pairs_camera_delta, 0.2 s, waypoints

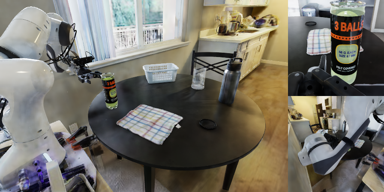R -302 -98 966, 75 43 -51, -66 37 -65, 89. Camera 500, -4 -89 -46

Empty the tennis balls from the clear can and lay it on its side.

position x=+12 y=+8 z=-6 rotation rx=+0.1 ry=-0.1 rz=+0.1
